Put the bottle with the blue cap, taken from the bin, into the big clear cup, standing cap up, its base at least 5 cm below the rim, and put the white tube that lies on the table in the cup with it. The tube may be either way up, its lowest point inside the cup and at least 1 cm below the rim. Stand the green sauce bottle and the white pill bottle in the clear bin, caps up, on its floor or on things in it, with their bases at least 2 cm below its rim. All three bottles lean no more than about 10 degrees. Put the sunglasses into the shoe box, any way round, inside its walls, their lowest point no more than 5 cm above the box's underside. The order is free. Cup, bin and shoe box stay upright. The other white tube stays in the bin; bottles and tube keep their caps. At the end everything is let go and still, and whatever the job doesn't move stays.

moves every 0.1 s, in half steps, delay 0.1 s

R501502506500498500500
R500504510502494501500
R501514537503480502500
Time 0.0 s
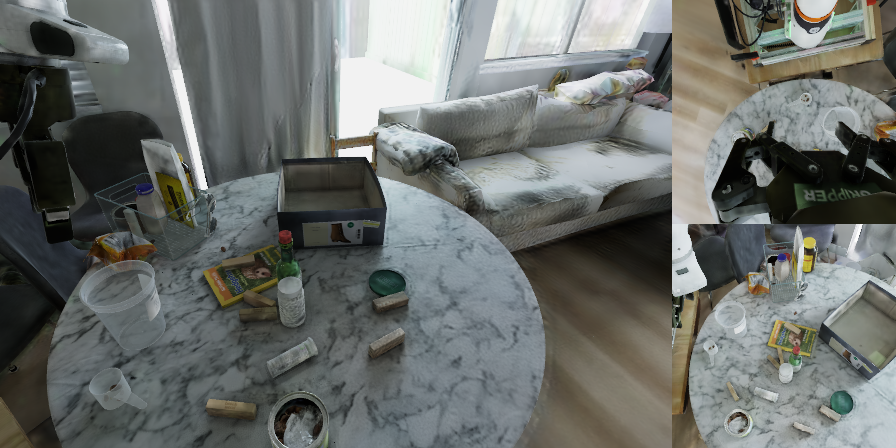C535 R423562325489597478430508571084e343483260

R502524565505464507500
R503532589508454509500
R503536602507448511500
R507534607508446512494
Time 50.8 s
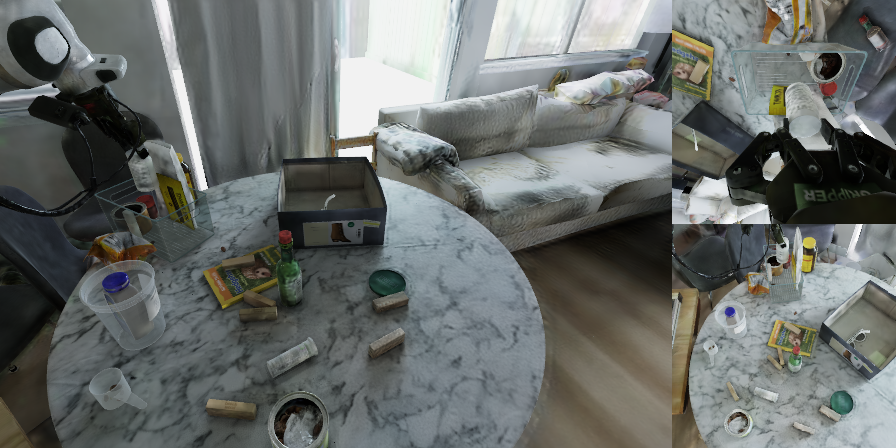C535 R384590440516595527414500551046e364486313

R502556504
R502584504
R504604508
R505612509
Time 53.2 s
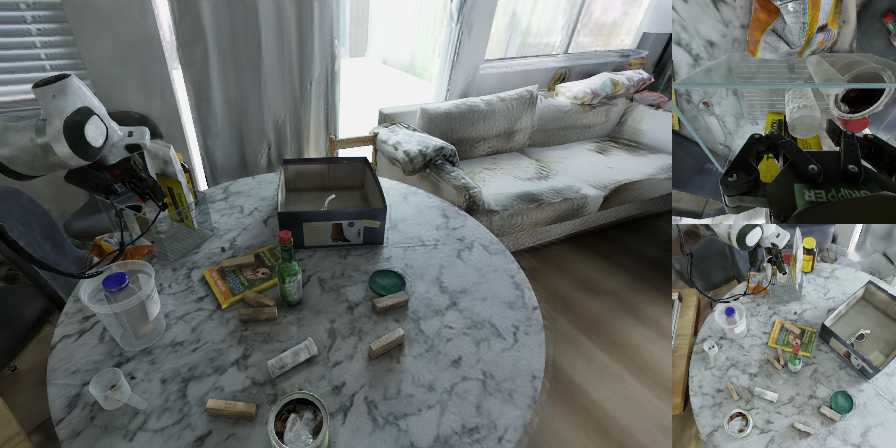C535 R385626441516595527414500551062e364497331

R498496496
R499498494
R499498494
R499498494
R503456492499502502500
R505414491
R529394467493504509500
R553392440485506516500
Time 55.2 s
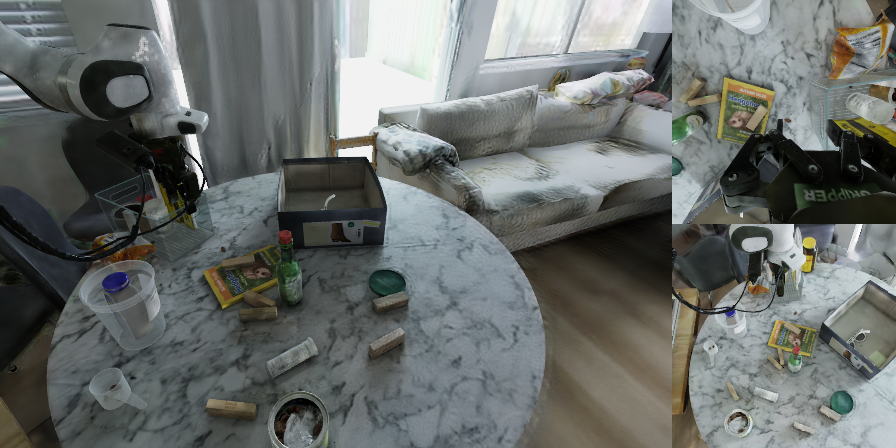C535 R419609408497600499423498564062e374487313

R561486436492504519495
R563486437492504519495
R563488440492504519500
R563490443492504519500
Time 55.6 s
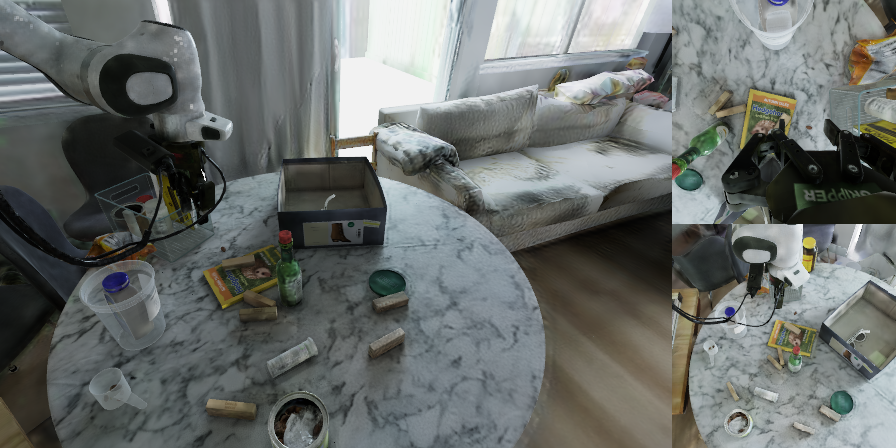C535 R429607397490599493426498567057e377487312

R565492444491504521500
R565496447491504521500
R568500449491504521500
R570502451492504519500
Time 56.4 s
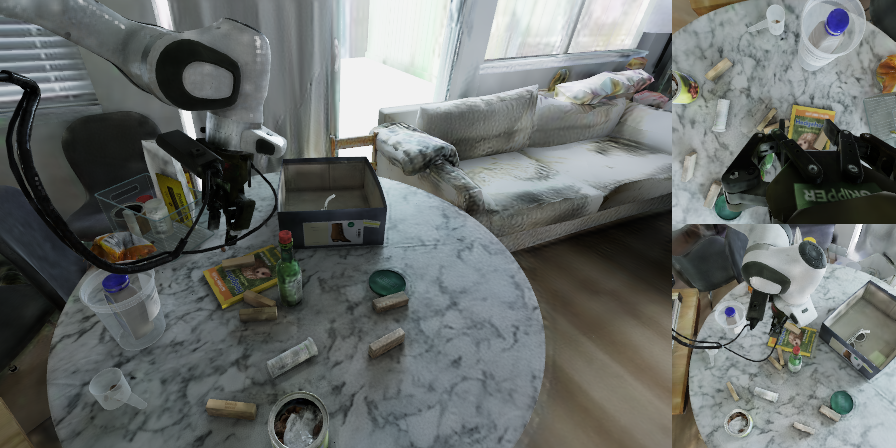C535 R449603375475595479432498573057e386491313

R574502452494504521500
R576504453494504521500
R576504453492506519500
R577506454492506519500
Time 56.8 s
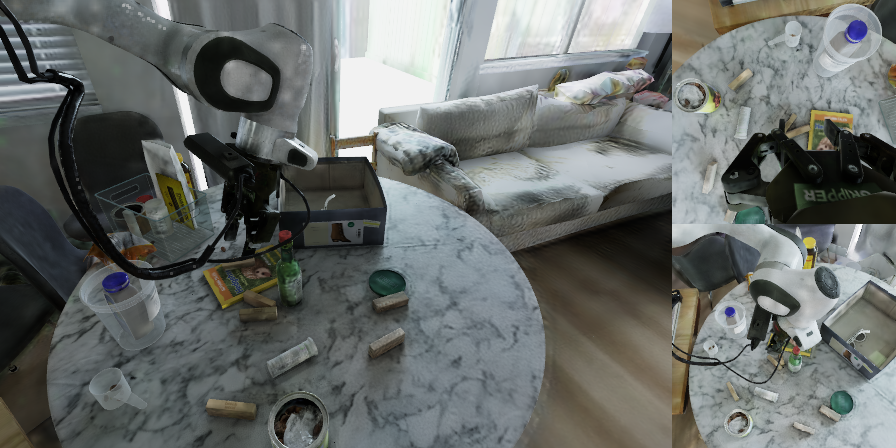C535 R459602365467591474435498576057e392495316

R577506454492504519500
R580508454492504519500
R567510467496502518500
R569522465495502516500
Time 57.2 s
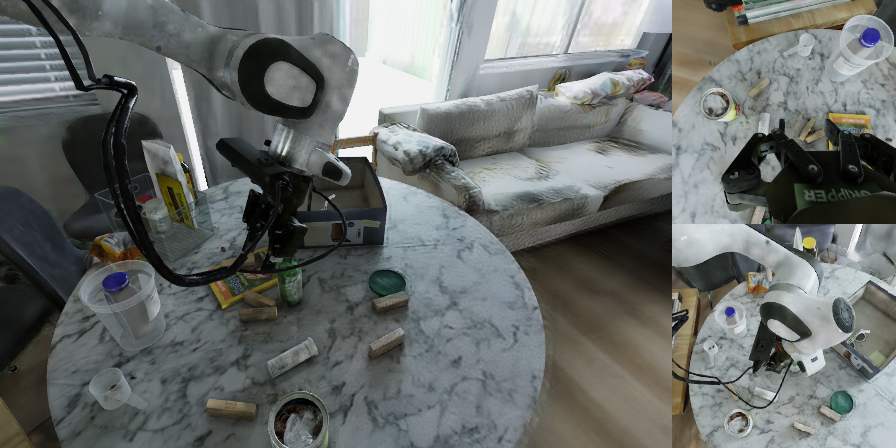C535 R469601355459586469439499579057e400501318

R567534464495502516500
R572544458494504518500
R563542466495502516500
R556560475495502516500
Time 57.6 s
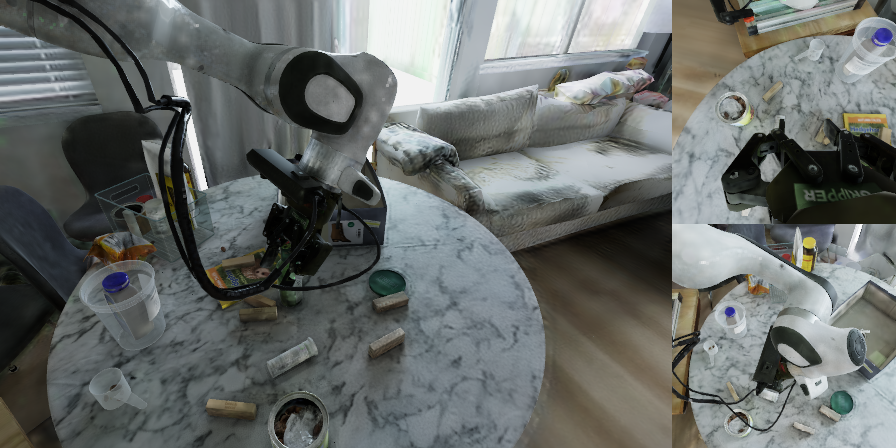C535 R477604347453581466442501581057e408509321

R548578482495502516500
R541588487495502516500
R536582493498502516500
R528578500499502514500
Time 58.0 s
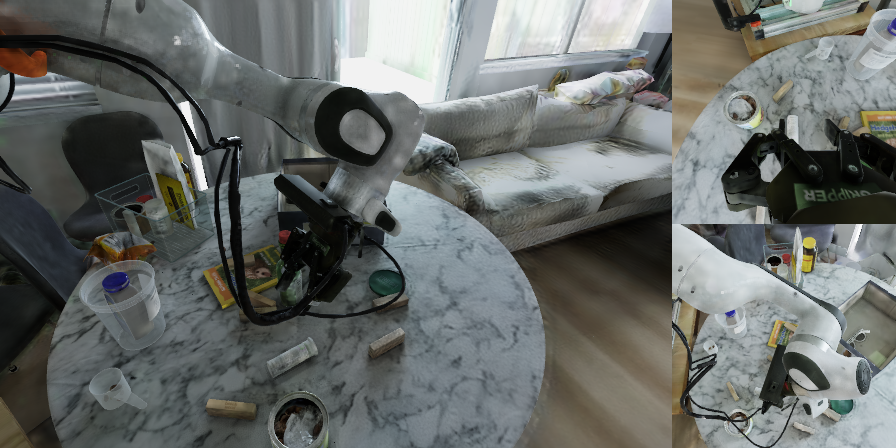C535 R482614343448576461444503583057e416520323

R521568506503502512500
R514560514505504509500
R510552516508504509500
R508544516508504509500
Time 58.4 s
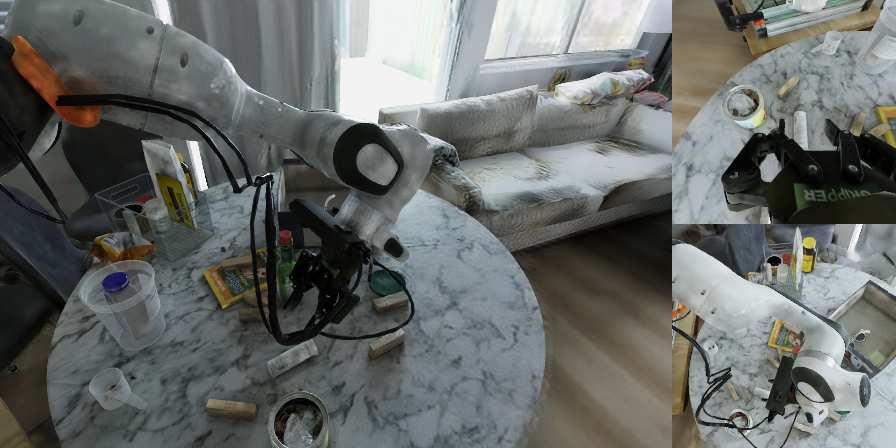C535 R484622342445572458444505583057e421530325

R506538515508504509500
R505536517509506507500
R505534517509506507500
R503534515509506507500
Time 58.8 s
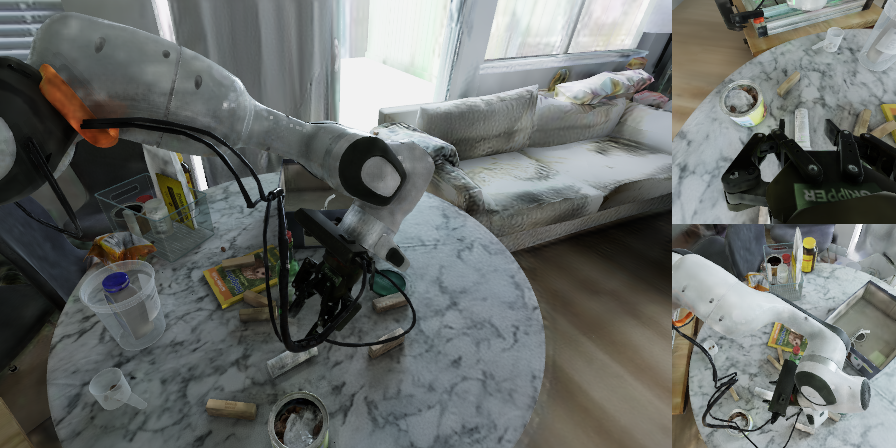C535 R484625342444571457444505582057e423534326

R503534515509506507500
R502530517511506506500
R502524517511506506500
R500518516509506505500
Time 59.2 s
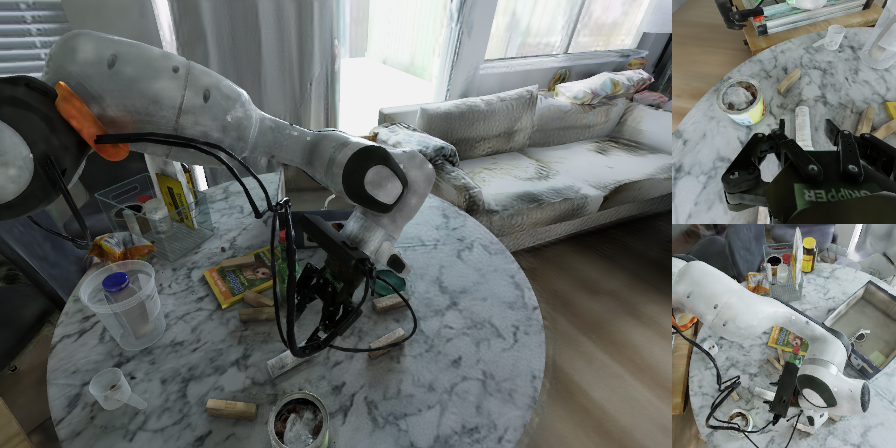C535 R484628342443570457444505582057e424537326

R500514516510506503500
R500514516512506504500
R500514516512506504500
R501512511510506503500
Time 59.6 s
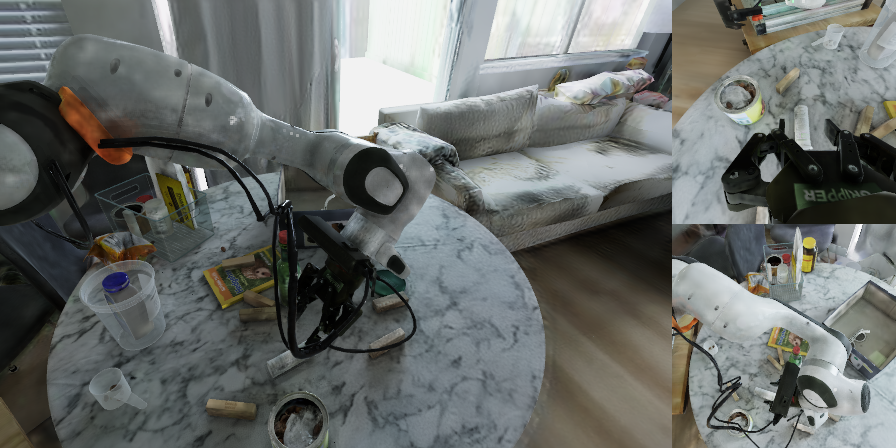C535 R484628343442570459445503583057e424538325

R502510507506504502500
R502506504
R499504504
R499500504
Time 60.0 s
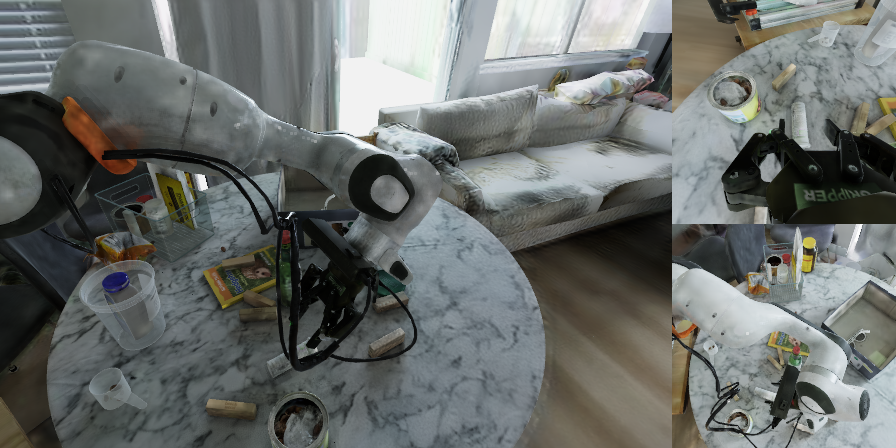C535 R485630343440571462446500584057e426539324

hold
hold
hold
R497498498
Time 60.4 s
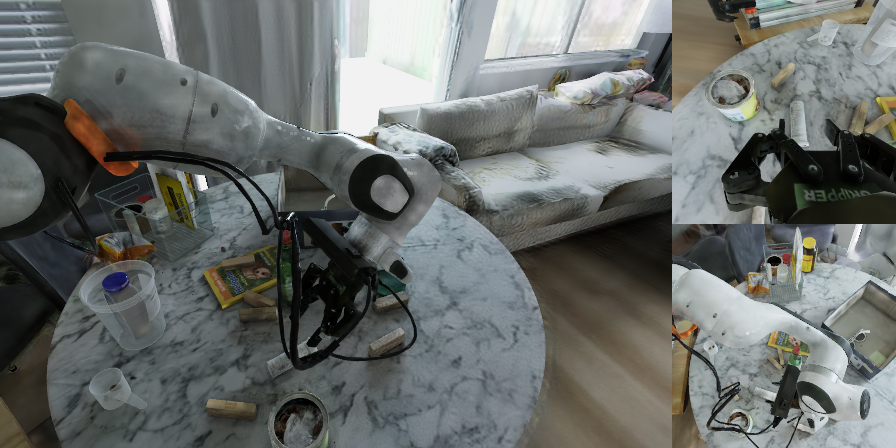C535 R484630344440571462446500584057e426539324

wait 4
R501500496
R499500494
R501500496
R499502494
R497506495
R487536490
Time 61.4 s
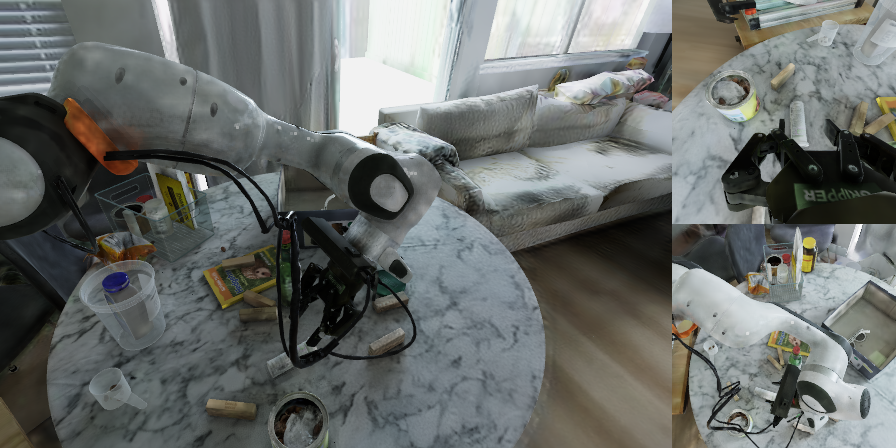C535 R484630344440571462446500584057e426539324

R483564486
R480582484
R484582488
R489572494
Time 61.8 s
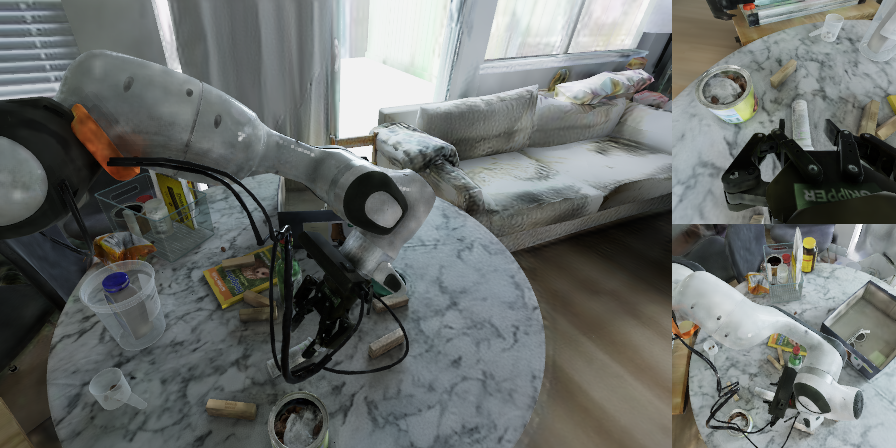C535 R481639341440569461446501584057e425540325

R497548500
R501526506
R504512508505498497500
R505506509505498497500
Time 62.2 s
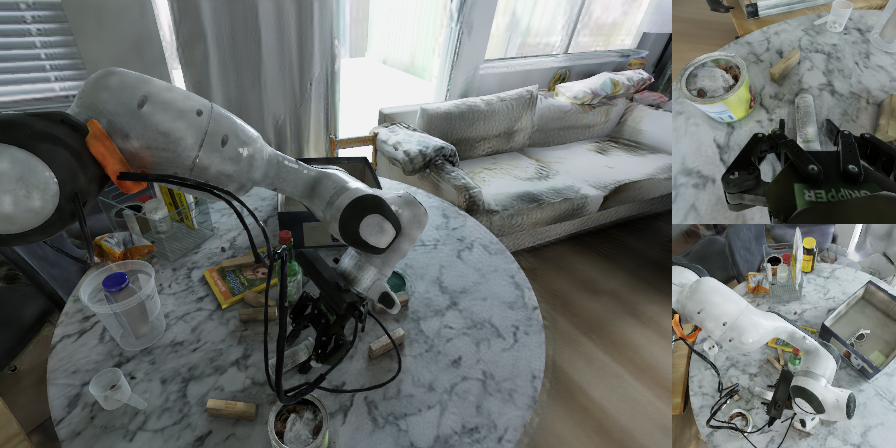C535 R481644340440569460446502584057e426542325

R505504509505498497500
R504504508
R501502506506498499460
R499500504504500501460
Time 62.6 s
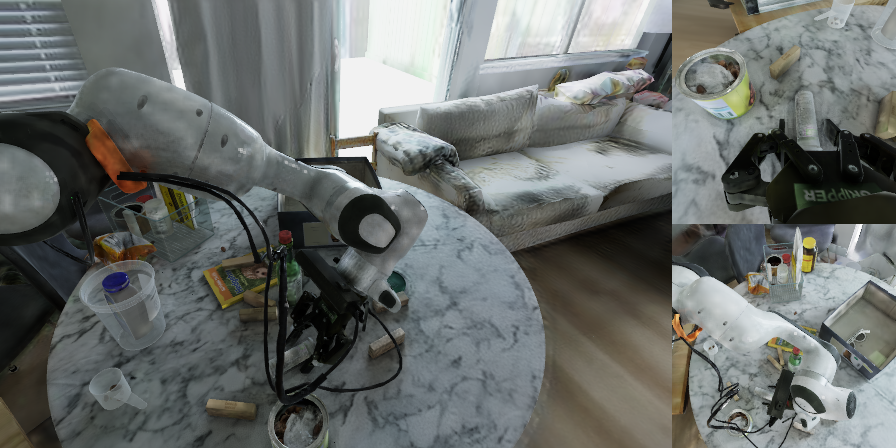C535 R482645341441570460446502584054e425542326

R498498503503500502460
R496496502503500502460
R497496500502500501466
R497496500502500501471
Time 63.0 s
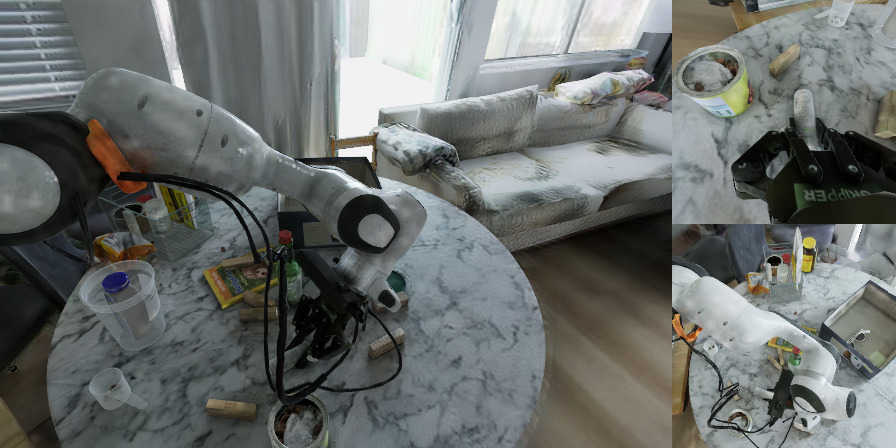C535 R481645342441570460445501584029e425542326

R500496500502500501471
R501498498502500501472
hold
hold
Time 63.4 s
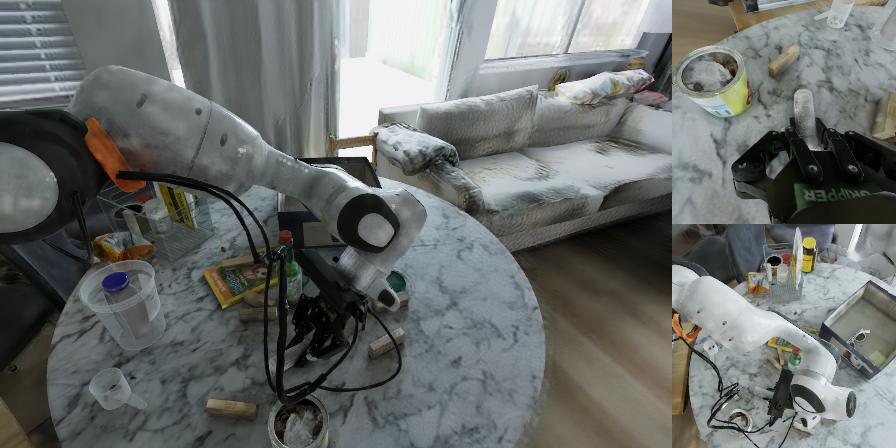C535 R481645342441571461445500584029e425542325

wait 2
R499498502
R500496500
R492456501499506489490
R483414502497512478490
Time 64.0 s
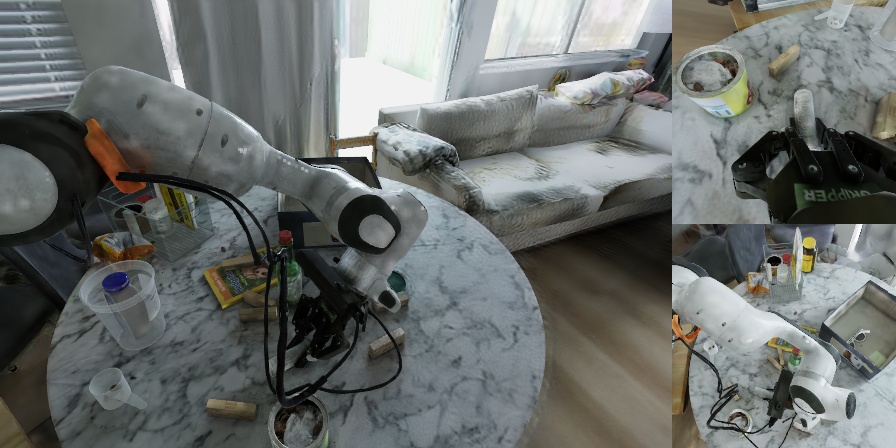C535 R481644342441571462445500584029e424538325

R459400506497522465490
R435396507495526455490
R411410503496530451490
R393428497494532449490
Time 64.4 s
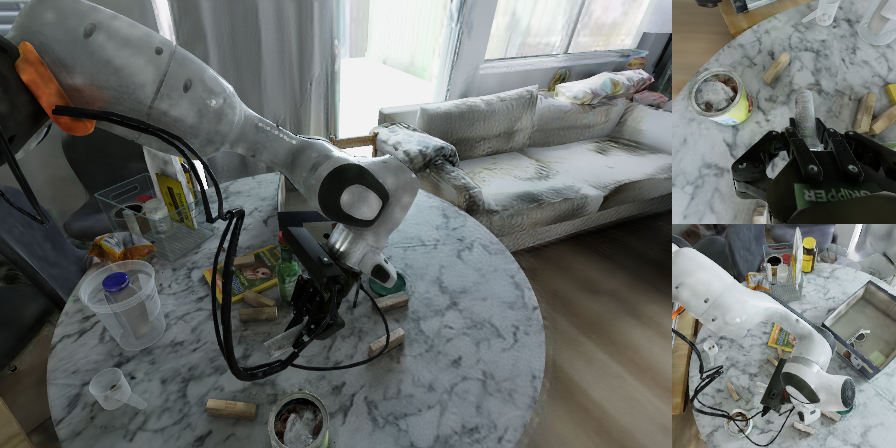C535 R480631346452582468455508589029e415520323

R380442487495534452490
R378452477495534452490
R389452479496532451490
R400446484498532448490
